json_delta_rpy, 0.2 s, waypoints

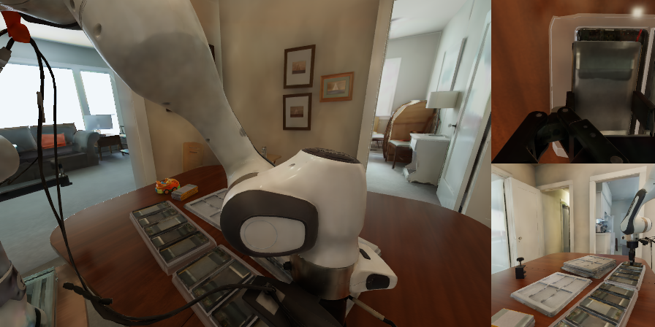R 403 -401 35, -4 -4 -100, -8 100 -4, 61. Camera 181 -494 438, 64 72 -29, 74 -67 -2

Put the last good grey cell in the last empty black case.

{"arm": {"position": {"x": 7.0, "y": 7.3, "z": 0.2}, "rotation": {"roll": -0.7, "pitch": -0.5, "yaw": -0.2}, "grip": 0.50}}
